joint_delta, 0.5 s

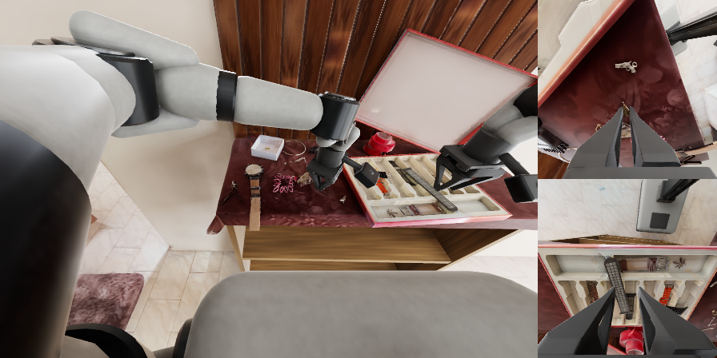R joints -80 86 -68 -105 -54 -81 -32, 339 -347 72, 0 -1 -100, -7 100 -1, 34. L joints -83 19 -79 -113 3 49 -72, 393 -84 12, 0 0 -100, -82 57 0, 11. Torso joints 706. Base. Camera 65 58 374, 70 -1 -72, 0 -100 1

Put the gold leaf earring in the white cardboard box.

R500500500500500500500501 L500500500500500500500495 B500500500
